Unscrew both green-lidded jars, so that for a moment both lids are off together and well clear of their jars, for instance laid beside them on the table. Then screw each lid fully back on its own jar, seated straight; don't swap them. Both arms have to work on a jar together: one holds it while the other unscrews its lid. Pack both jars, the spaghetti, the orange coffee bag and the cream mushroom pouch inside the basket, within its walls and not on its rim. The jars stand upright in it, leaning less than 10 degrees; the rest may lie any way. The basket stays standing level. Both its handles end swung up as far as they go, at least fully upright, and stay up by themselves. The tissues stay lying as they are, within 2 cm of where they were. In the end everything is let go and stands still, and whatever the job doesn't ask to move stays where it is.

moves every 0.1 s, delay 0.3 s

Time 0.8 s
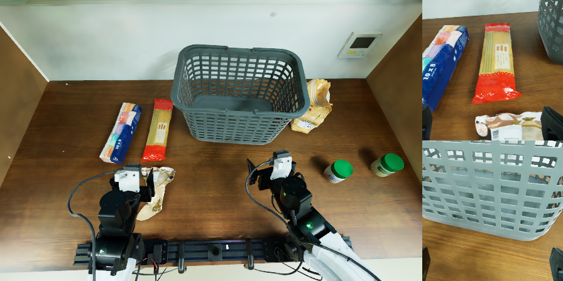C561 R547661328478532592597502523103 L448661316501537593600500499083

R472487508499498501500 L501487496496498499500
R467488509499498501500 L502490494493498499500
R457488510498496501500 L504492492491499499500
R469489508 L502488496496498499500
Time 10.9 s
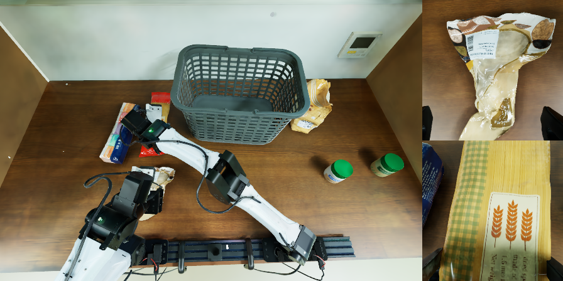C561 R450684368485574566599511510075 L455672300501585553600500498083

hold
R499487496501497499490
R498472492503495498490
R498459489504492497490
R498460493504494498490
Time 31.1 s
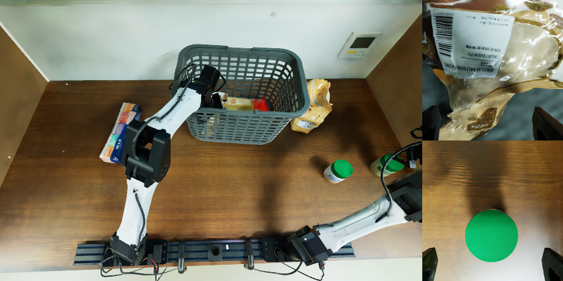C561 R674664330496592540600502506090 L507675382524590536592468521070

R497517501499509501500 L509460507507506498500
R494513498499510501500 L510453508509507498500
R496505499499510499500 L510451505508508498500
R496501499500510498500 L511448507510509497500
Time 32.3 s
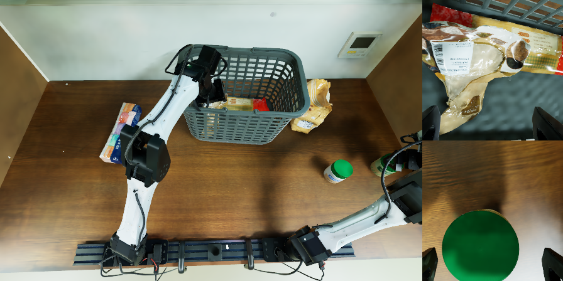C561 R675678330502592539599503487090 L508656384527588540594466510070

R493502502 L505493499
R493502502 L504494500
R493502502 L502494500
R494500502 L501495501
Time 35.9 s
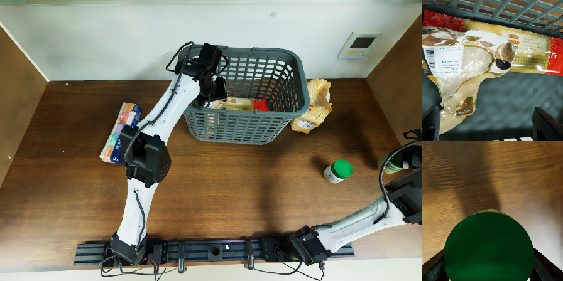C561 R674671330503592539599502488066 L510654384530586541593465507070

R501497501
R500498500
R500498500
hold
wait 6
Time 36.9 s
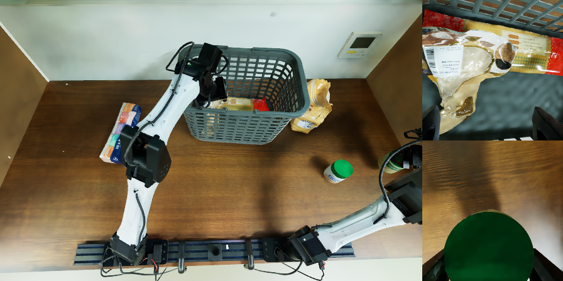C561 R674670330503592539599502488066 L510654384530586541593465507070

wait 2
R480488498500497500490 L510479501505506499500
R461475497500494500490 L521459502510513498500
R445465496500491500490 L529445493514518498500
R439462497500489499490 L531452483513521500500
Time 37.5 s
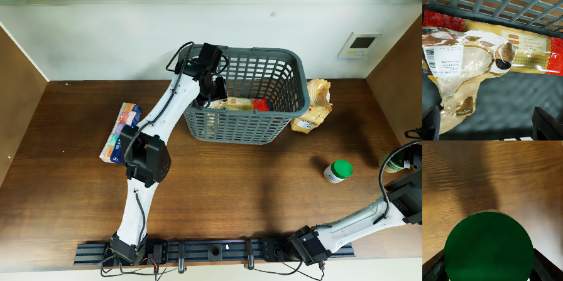C561 R674669330504592539599501488066 L510653384530586541593465507070

R445474496499489500490 L525473473507519503500
R451486495499490501490 L520471472508517503500
R456494494498491502490 L515467471508515502500
R468502495497493503490 L508478478505511502500
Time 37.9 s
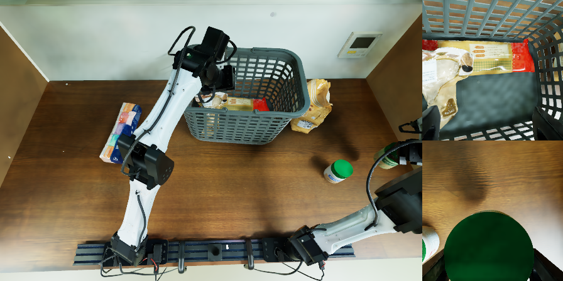C561 R658655329504591541600498495066 L518634381538579548592463488070

R468502495497493503490 L508488476504511502500
R463504494497493503490 L509494474504511502500
R455503493497492503490 L511492467505513502500
R466502495498493502490 L509493474504511501500
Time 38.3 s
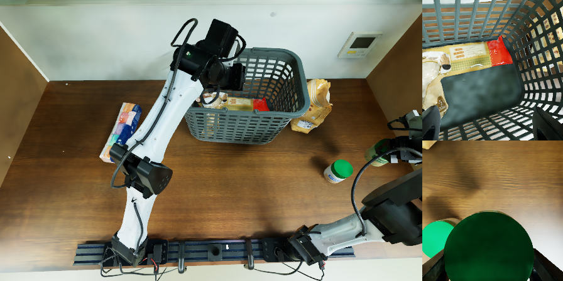C561 R645649328502591542600497502066 L523621372545574550589465472070

R467505494498494502490 L507494473505511501518
R463510493497493503490 L507499470506512500518
R456512493496492503490 L508502463506514501509
R469509496497494502490 L507503471504511501500
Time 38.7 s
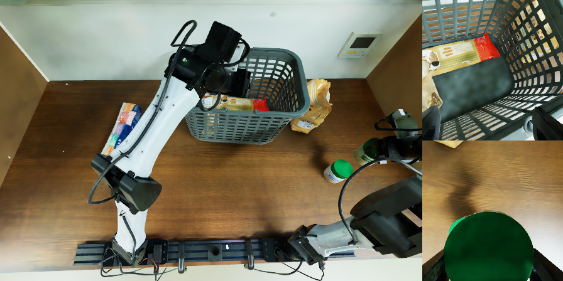C561 R633646326500591542600496509066 L525614362551569551585467460079

R469511494496495502490 L505506471504512500500
R466515492496495502490 L505512469505512500500
R458517491495494502490 L506517462505515501500
R471513493496497502490 L506514471503512501500
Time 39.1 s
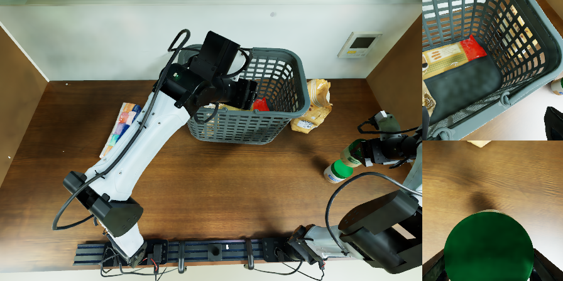C561 R620646325496591542598496517066 L527609351558563552580469448088

R473514493496497502490 L505518473503513500500
R470518492495497502490 L505524473504513499500
R461520491494495502490 L505531466503516500500
R472516493495497501490 L505526474502513501500
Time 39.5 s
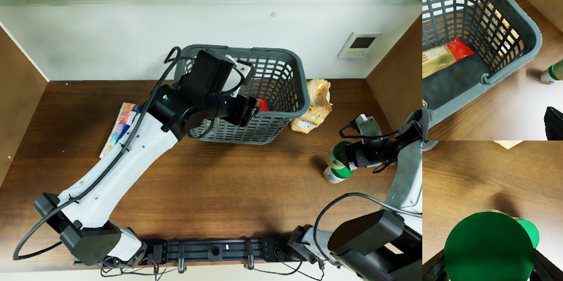C561 R609647324493591542597496524066 L527608341565558549573471438088

R474516492495498501490 L505529478502514500500
R471519491494497501490 L505536480503515499500
R463521489494496502490 L504544476502517500500
R475518492495498501490 L503537482500514501500
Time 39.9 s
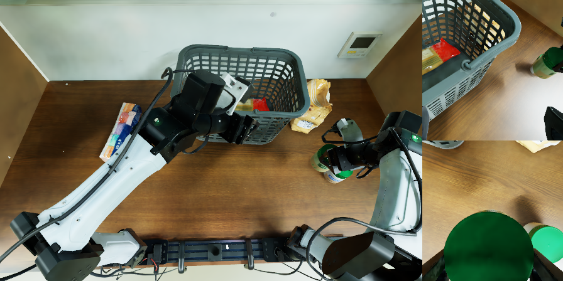C561 R597649322490591541595496531066 L528611332573551545563473427088

R475518491495498501490 L503537484501514500500
R472521491494497500490 L503539485502515498500
R464523488493496501490 L500547482502517499500
R476519491494499500490 L499540487500513500500
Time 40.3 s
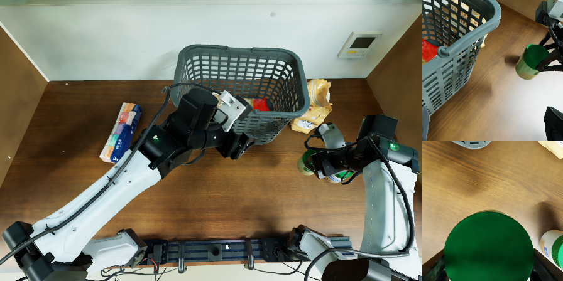C561 R585651320487590541593497538066 L529618326580547537552475418088

R477520491494500500490 L498540487501514499500
R474522490494499499490 L499540487502515497500
R467525487494497500490 L497547486502516498500
R479521490494499499490 L497541487500513500500
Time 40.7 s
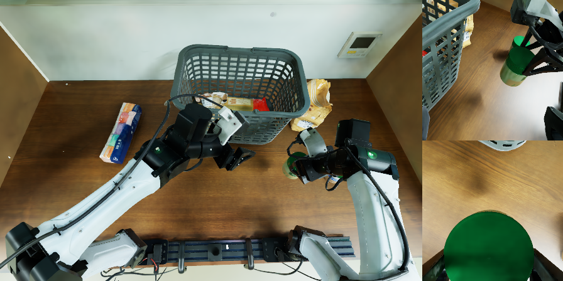C561 R574654318483590539590498545066 L529626322585543529542477412088

R481523490494500499490 L498542488500514499500
R477527490495499498490 L500545490501515497500
R471531486494498498490 L499555489500517497500
R482525489494501498490 L498552489496514500500
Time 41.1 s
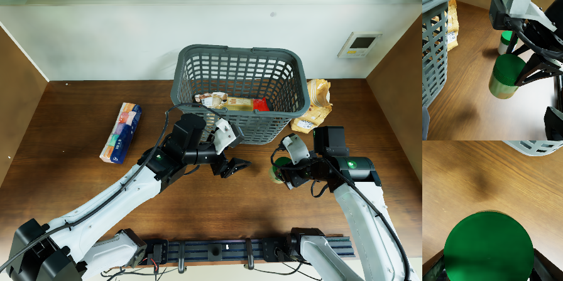C561 R563658315479590537586499551066 L529634319590538520529480407088

R492529491494503497490 L499554488497515499500
R497534493496504497490 L502553490500517496500
R498537490495502496490 L500559489499517497500
R500537489494503496490 L499565487497517497500
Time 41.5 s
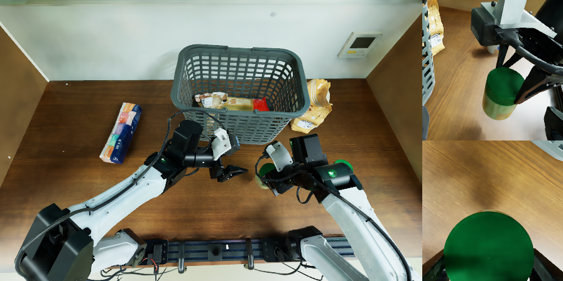C561 R553663312475590535582501557066 L530642318594532510516483403088

R502535491495503496490 L500561486499518495500
R504533492496503496490 L500560485498517496500
R506526493496503495490 L500561483498517495500
R507520495496502495490 L501558483499517494500
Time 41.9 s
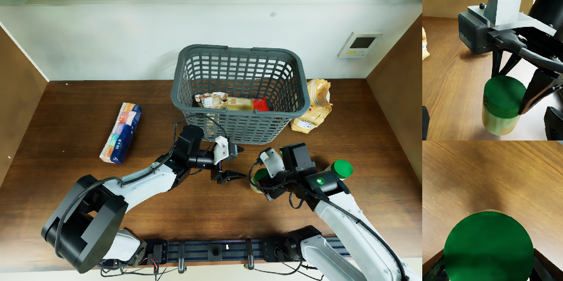C561 R550672310474590535583502556066 L533653318597524498501489401088

R507516497496502495490 L501559483497517495500
R507514497496502495490 L498545485496513497500
R507514496496502495490 L500532488498511496500
R506513496496502496490 L503525491501510495500
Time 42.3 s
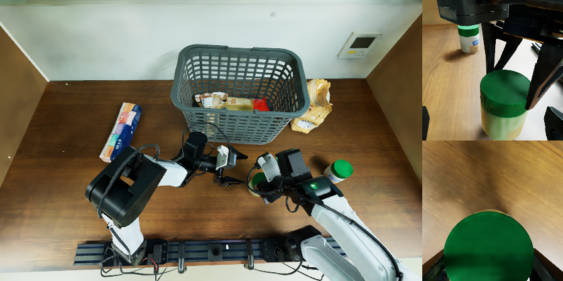C561 R550677309474590535583502556066 L536668317597517484485494401088

R506513496496501496490 L503529491499509496500
R506512497496501496490 L501530490498508498500
R507512497496501495490 L500527489497507499500
R506510497497501496490 L500523489497507499500
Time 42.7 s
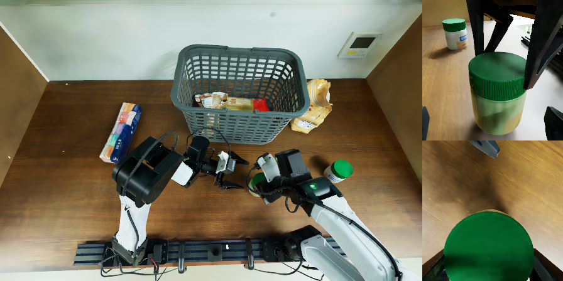C561 R550677309475590535583502555066 L538677316596512475475498403088

R504507498498501497490 L500522490497506499500
R502503499 L499523490497506499500
L499523489496506499500
L498524489496506500500
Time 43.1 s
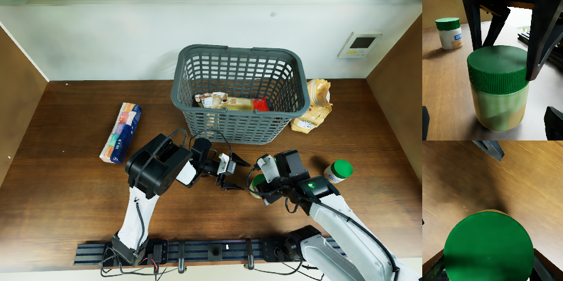C561 R551680308478592533584501555066 L539681316595509471471501404088

L497521489495505501500
L496518489495504502500
L496516490495503502500
L496516490495502502500
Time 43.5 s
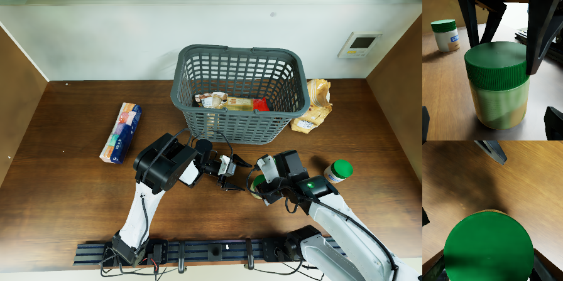C561 R552680308479592533584500555066 L540683316595507468468503405088

L496516491495502502500
L495517491495502502500
L496514492495502502500
L497508494497502501500
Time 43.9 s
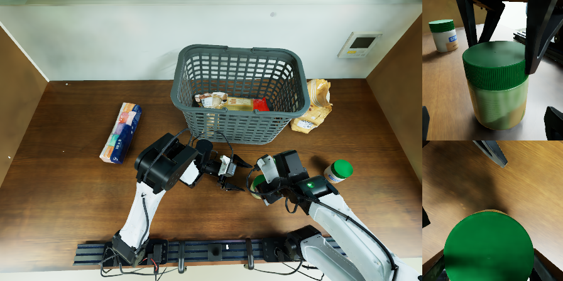C561 R551680308479592533584500554066 L540683315594507468468503405088

L498503496
L498502497
L498502498
L499502498
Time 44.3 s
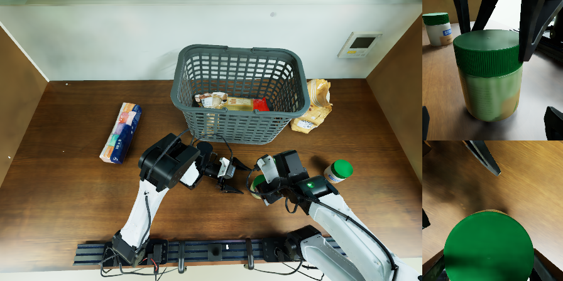C561 R551680308479592533584500554066 L539686314594507466466499406088

L499502499
L499502499
L499502499
hold
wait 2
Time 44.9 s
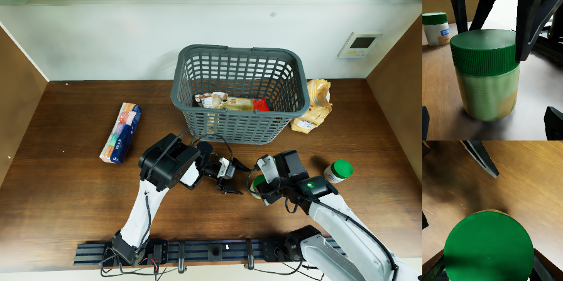C561 R551680308479592533584500554066 L539687313593507465465498406088

hold
L513500495500502499500
L524500491500504499500
L531501490499505500500
L524497499
L521496504501501499500
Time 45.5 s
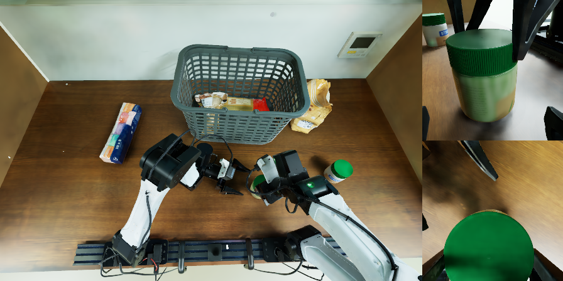C561 R551680308479592533584500554066 L541688310592506462462498407088

L519497505501500499500
L521497504501501499500
L519497503
L517496503501501499500
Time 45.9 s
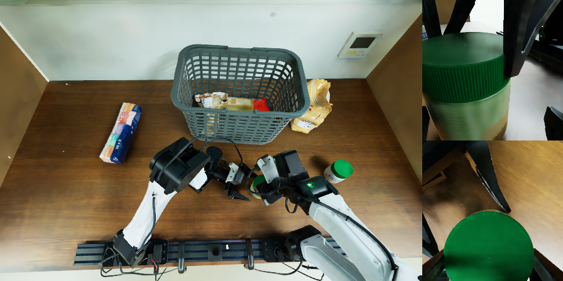C561 R551680308479592533584500554066 L548688307590506457457497410088

L515497504
L514496504500500499500
L514497504
L514497504500500499500
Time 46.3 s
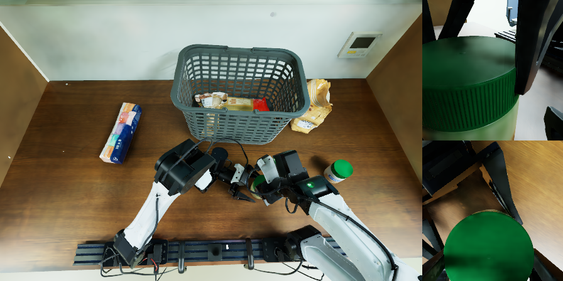C561 R552680308479592532584500554066 L551688306589506455455498411088

L512496505
L509495506
L507495507
L507495507502498498500
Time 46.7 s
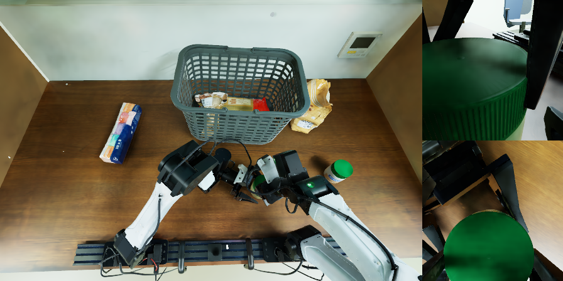C561 R552680308479592532584500554066 L554689305588505453453496412088

L507495507502498498500
L507495507
L505496506
L503498504
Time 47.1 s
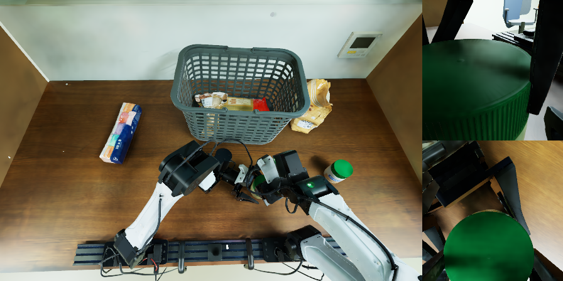C561 R552680308479592532584500554066 L554689305588505453453497412088

L502499502
L501499501
hold
hold
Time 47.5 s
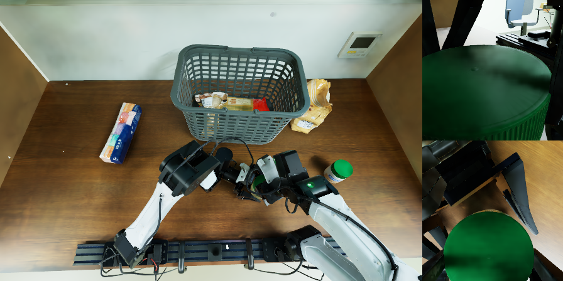C561 R552680308479592532584500554066 L556688306589505455455498411088

hold
L500500500500501500460
L500500500500501500460
L500500500500500500478
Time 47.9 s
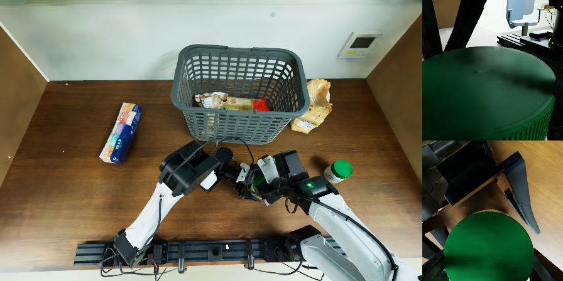C561 R552680308479592532584500554066 L556688307589505455455498411088

L500500499500500500483
L500500499500501500483
L500500500500500500483
R500500500500491500490
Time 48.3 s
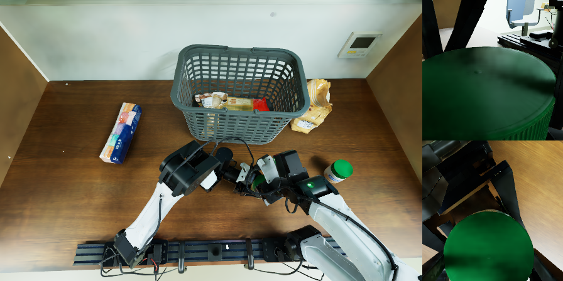C561 R552680308479592533584500554066 L556688307589504455455498411063

R500500501500483500490
R499500500500475500490
R497499499500469500490
R496499498501466500490 L499499497
R496499498501464501490 L498500497
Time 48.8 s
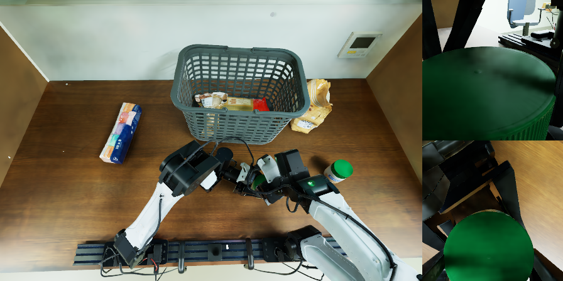C561 R552680308477592531581500559066 L556688307590505456456498410063

R496499498501464501490 L498500497
R496499498501464501490 L499499497
R495499498502465501490 L499499498
R495498498502465502490 L499499498
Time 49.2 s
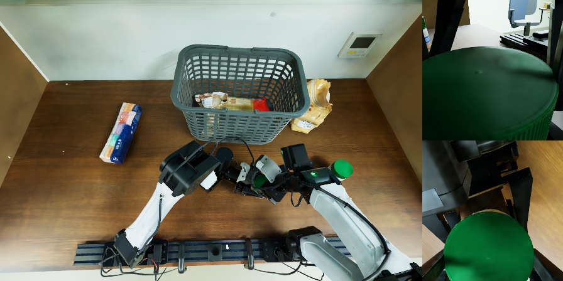C561 R552680309469593521560502580066 L556688307590505456456497410063

R496498499502466502490
R496498500502466503490
R496498500502467503490
R495498500502467504490
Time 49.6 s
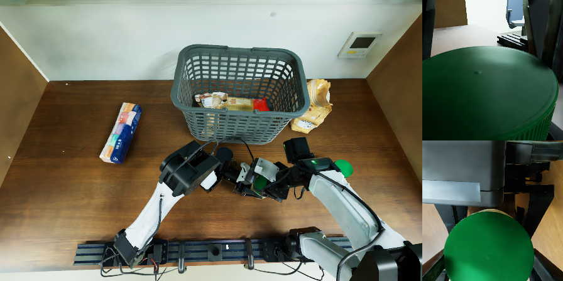C561 R552680309465593511536502593066 L556688307589504455455497411063

R495498500502468504490
R495498500502468505490
R495498500502468505490
R495498500501469505490
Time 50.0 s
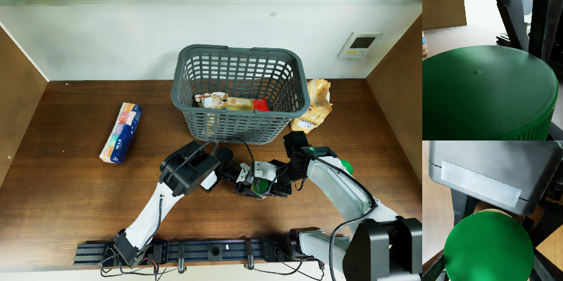C561 R552680309464593498502503600066 L556688306589504454454498411063

R495498500501469505490
R496499501501469505490
R496499501502478505490
R496499500502486504490
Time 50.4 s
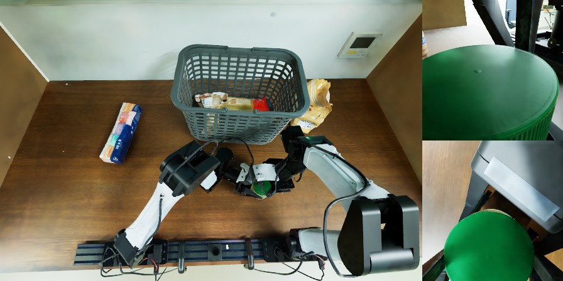C561 R552680309465593486473504596066 L556688306589504454454498411063

R496492499502492503490
R496487499500495503490
R497480499500496503490
R497476499500497503490
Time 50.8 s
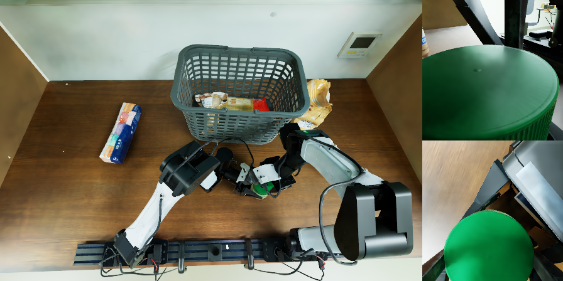C561 R552680309465592482458502591066 L556688307589505455455498411063

R497478499501498502490
R497481499502498502490
R497488496
R498493496
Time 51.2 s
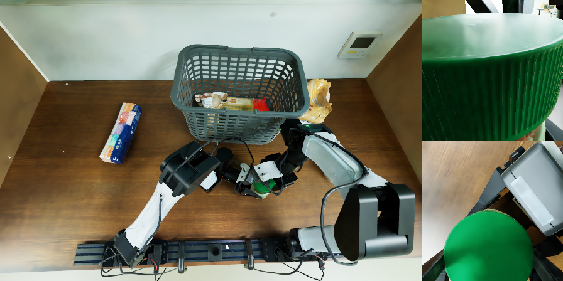C561 R552674310465592481456502590066 L556688306589504455455498411063

R506495499499503502490
R514495503499506502490
R525495510499511502490
R532495515498514502490
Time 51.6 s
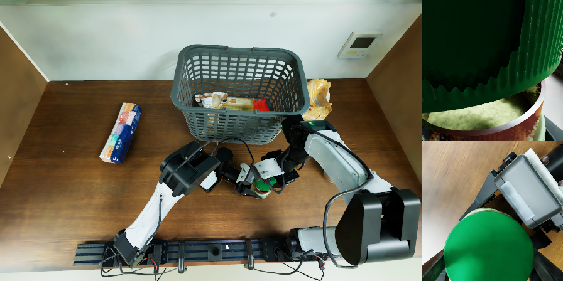C561 R552671311465592482456501590066 L556688306589504455455498411063

R523497509498510502490
R521499508497509502490
R521499507497509502490
R523499509497510502490
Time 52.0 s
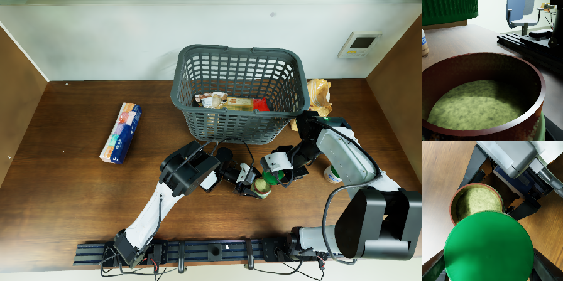C561 R560669316463592489469499595066 L556688306589505455455498411063

R514500503497506502490
R511501501497504502490
R511501501497504503490
R512501502497505503490
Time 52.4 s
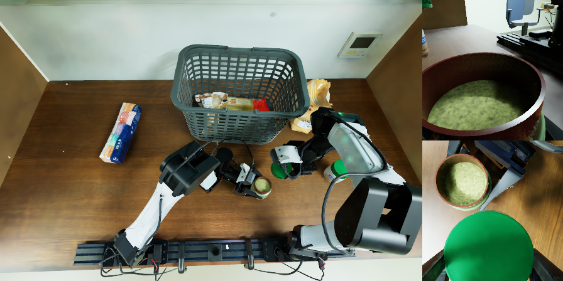C561 R567668320462592493479499598066 L556688306589505455455498411063

R510501501497504503490
R507500499497504503490
R506500499497503503490
R506501499497504503490
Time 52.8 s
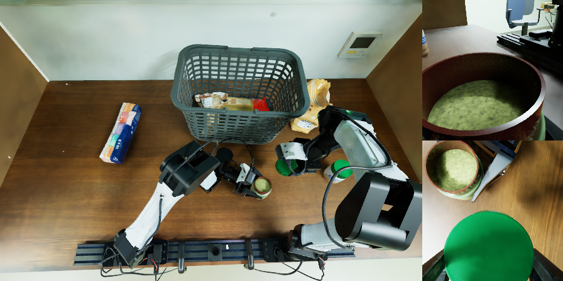C561 R571668323462592495485499599066 L556688306589505455455498411063

R506501500497504503490
R504501498497503503490
R502501497497502503490
R500502496497501503490
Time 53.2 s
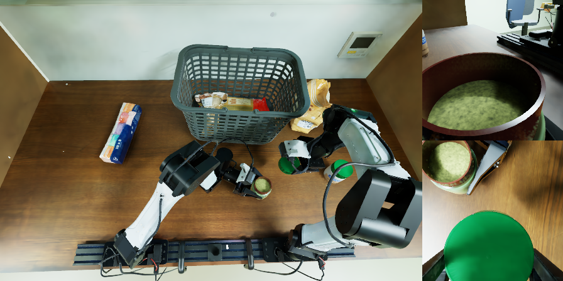C561 R574668324462592497489499599066 L556688306589505455455498411063

R499502496497501503490
R499502495497501503490
R499502495497501503490
R499501496498501502490
R499501498
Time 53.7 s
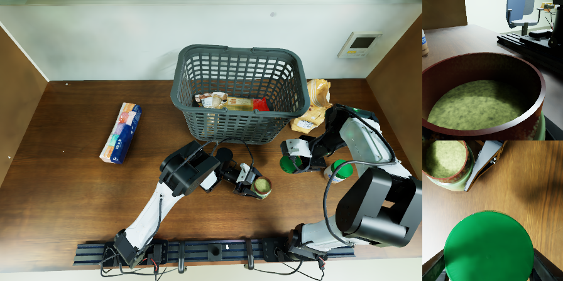C561 R575668324461592497490499599066 L556688306589505455455498411063

R499501498
R499501498
R500501498
R500501498
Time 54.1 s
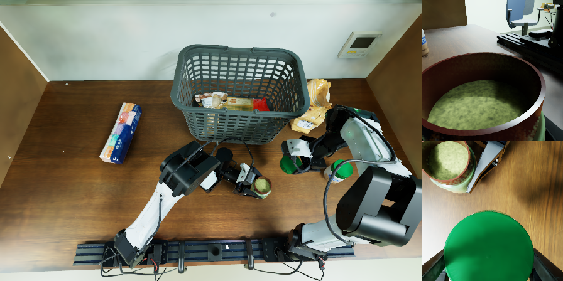C561 R575668324460592496491500600066 L556688306589505455455498411063

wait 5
R507514502499506500490
R513527506499513500490
R512526505498513501490
R512528503497517501490
R514530507499519501490
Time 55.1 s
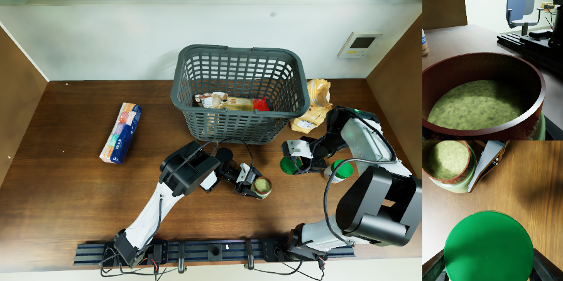C561 R576670324460591498493499600066 L556688306589505455455498411063

R512525504498517501490
R511527503496518502490
R514530507498520501490
R511526504497517502490
